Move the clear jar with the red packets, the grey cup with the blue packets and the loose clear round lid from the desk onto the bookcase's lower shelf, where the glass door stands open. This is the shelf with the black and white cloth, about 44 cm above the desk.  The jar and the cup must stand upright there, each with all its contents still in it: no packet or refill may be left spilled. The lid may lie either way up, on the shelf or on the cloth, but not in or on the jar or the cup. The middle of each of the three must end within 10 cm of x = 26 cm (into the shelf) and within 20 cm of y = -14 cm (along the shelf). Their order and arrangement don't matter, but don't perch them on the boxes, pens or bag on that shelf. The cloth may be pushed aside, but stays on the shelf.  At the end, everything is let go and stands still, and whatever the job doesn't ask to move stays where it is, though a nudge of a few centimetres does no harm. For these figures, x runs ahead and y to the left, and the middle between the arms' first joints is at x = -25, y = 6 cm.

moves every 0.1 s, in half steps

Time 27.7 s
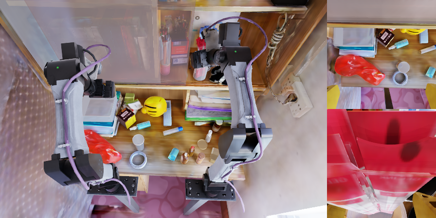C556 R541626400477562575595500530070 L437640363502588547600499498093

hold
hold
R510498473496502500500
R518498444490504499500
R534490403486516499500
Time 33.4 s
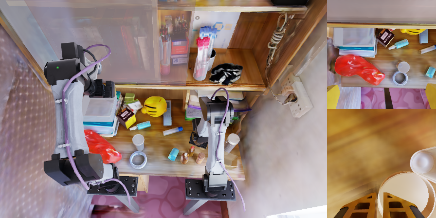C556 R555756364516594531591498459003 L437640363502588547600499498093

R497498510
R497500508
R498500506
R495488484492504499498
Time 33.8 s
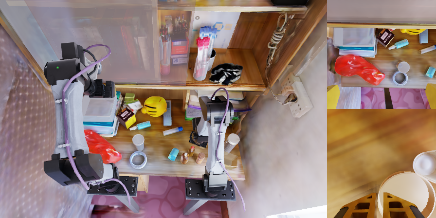C556 R554756366516593532591499459003 L437640363502588547600499498093

R489476465484506499498
R477442464486504497498
R472406472492502497498
R474386480500502498498
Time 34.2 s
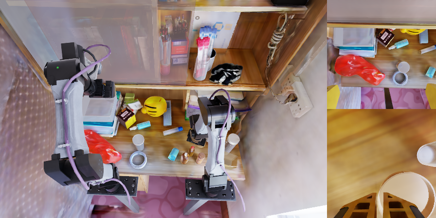C556 R549747366514594531592500460003 L437640363502588547600499498093

R486390473500504496498
R497420464496506494498
R501442462494506494498
R507472459491506493498
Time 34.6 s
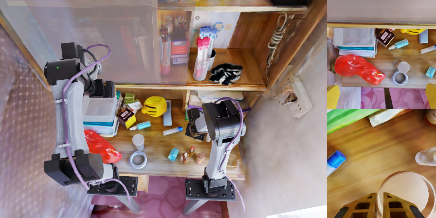C556 R546734367513593536592503461003 L437640363502588547600499498093

R511486463491506493498
R513494467493504493498
R512496471494504494498
R512494475496504494498
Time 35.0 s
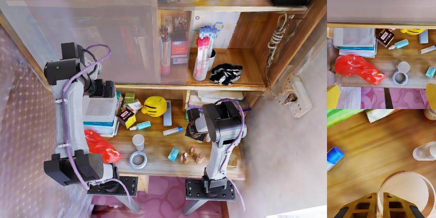C556 R546733365513593534592501460003 L437640363502588547600499498093

R510492477498504494498
R509492481498504494498
R505494490
R504498496
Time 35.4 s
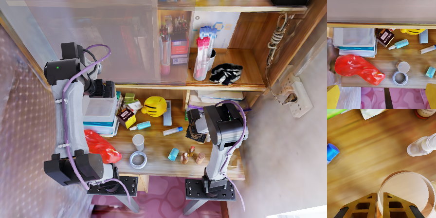C556 R547732363516593532591499459003 L437640363502588547600499498093

hold
hold
hold
hold
R504482472488494499498
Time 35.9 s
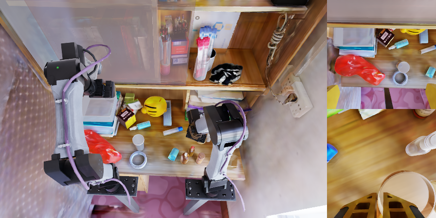C556 R548732362517593532591498458003 L437640363502588547600499498093

R509466441476490498498
R513424437476484498498
R515396437478480500498
R514368449484478501498
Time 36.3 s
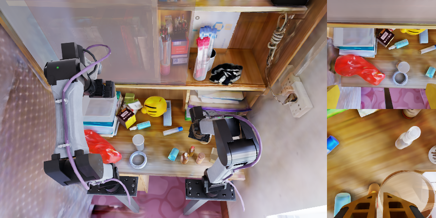C556 R549718356517594529593495462003 L437640363502588547600499498093

R513350463490476503498
R508340477498470502498
R509338481502466502498
R509340481506462502498
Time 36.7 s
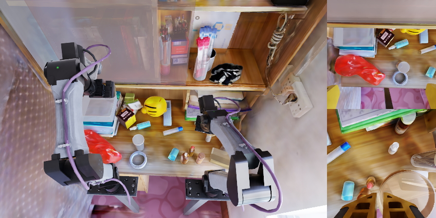C556 R552691355515592537596496471003 L437640363502588547600499498093

R507338485512458501498
R503336492520454502498
R500332496526452504498
R500330500532450503498
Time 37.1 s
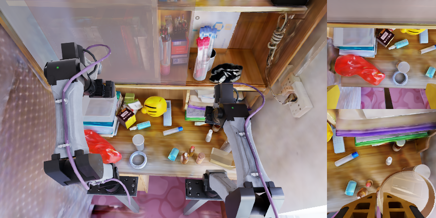C556 R556664354510585551599498485003 L437640363502588547600499498093

R498326504539450505498
R510322521542456503498
R517318541546462500498
R521344583538468499498
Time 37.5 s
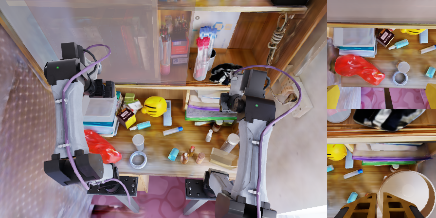C556 R562636355504572570600499495003 L437640363502588547600499498093

R520376619530472500498
R508434650512474501498
R505474664504480502498
R497494663500482502498
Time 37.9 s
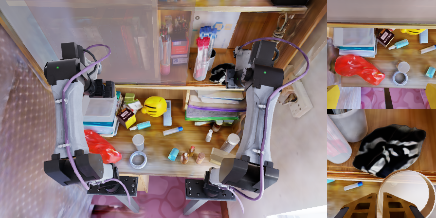C556 R566630376498572569600501502003 L437640363502588547600499498093

R492488657504484500498
R497484641506488498498
R502496624500492496498
R501514584494494498498
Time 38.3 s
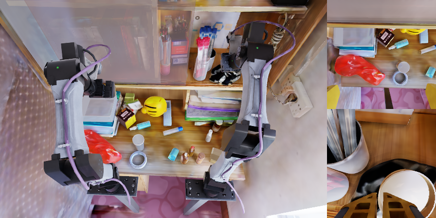C556 R565630396495574567600500507003 L437640363502588547600499498093

R500524554490496499498
R498524530490496499498
R498514526494496498498
R496506526
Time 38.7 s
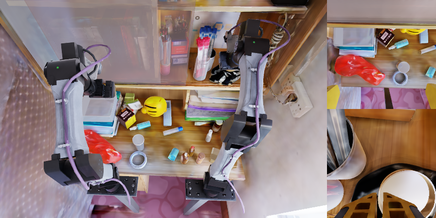C556 R565634398496578562600500507003 L437640363502588547600499498093

R498504524
R498502524502494500498
R498500526504494502498
R498498528504494502518
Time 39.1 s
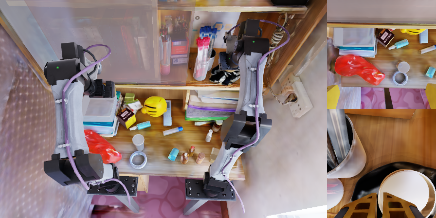C556 R565634398496579561600500507005 L437640363502588547600499498093

R498500528506494502518
R498500524504496500513
R497500516
R497494514506496500500
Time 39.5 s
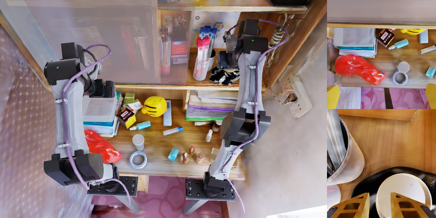C556 R566635400496580560600500507019 L437640363502588547600499498093

R497492510506496500500
R497490508506496500500
R497490508506498502500
R496492506
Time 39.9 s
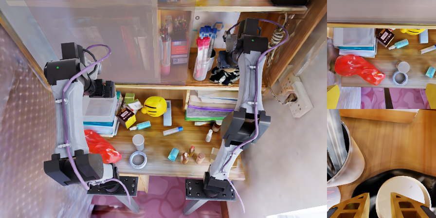C556 R566635401496579561600499508019 L437640363502588547600499498093

R498496504
hold
hold
hold
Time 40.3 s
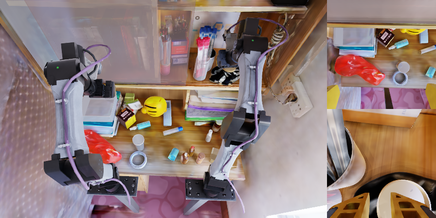C556 R565634402495578563600500509019 L437640363502588547600499498093

hold
R500502496
R500502496
R500502496
R500502496
R500502496
R500502496
R500474496512498501500
R498446498524498502500
R494432454528496504516
R493422410528496502516
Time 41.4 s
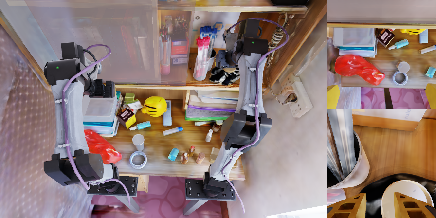C556 R564632399492575566599501511031 L437640363502588547600499498093

R495432360520498502532
R495444340516498501524
R496466350512498499531
R495486364504498498519
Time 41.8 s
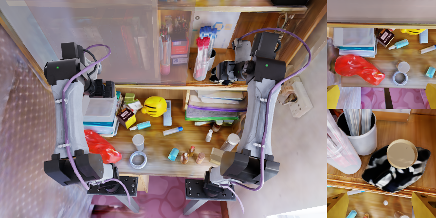C556 R564622375493566574600500509072 L437640363502588547600499498093

R498498398500498498518
R500506424496500498508
R498512454492498501500
R498516472492498501500
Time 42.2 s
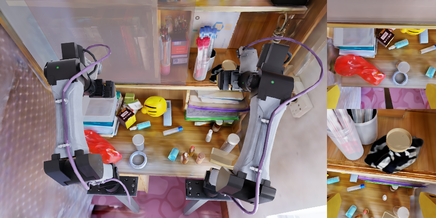C556 R564620365494565576600499508085 L437640363502588547600499498093

R499514482492498501500
R499514484492498501500
R499510484494498500500
R499510484494498500500
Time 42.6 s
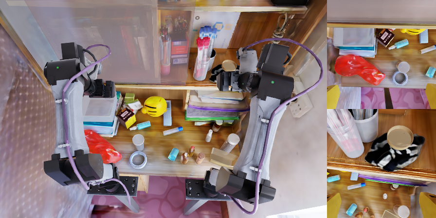C556 R564621365494566575600499509085 L437640363502588547600499498093

R499508486
R497506490
R497502492
R500500496
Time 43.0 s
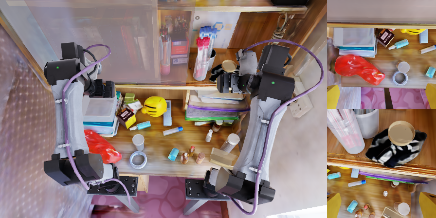C556 R563622363493567574600500510085 L437640363502588547600499498093

hold
hold
hold
hold
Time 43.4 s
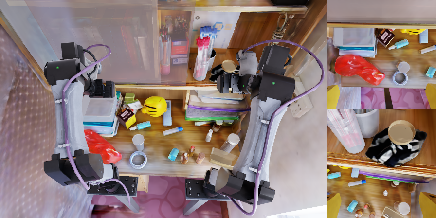C556 R564622363493567574600500510085 L437640363502588547600499498093

hold
hold
hold
hold
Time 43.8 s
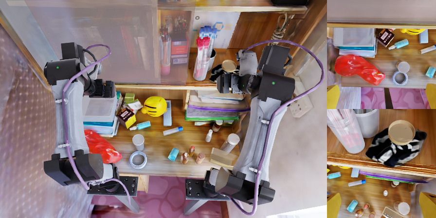C556 R564622363493567574600500510085 L437640363502588547600499498093

hold
hold
hold
hold
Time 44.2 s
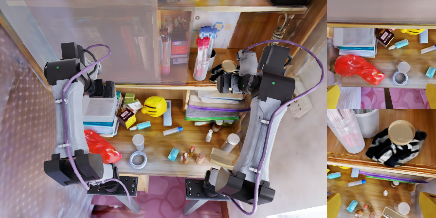C556 R564622363493567574600500510085 L437640363502588547600499498093

done
